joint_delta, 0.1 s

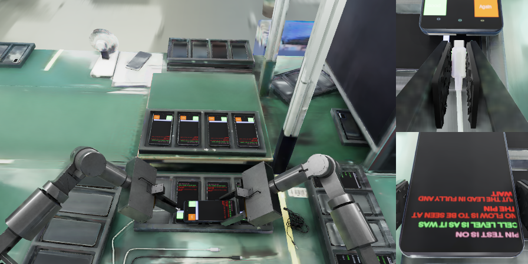R joints 145 -84 -114 -53 66 89 -71, 548 -63 53, 0 70 -72, 100 1 1, 74. L joints -122 -84 128 -85 -58 77 49, 548 99 64, 1 -69 -72, -100 -1 0, 9. Camera 23 47 914, 71 -2 -71, 0 -100 3

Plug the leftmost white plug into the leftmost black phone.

R501497499499498500504488 L501499501501501499503491
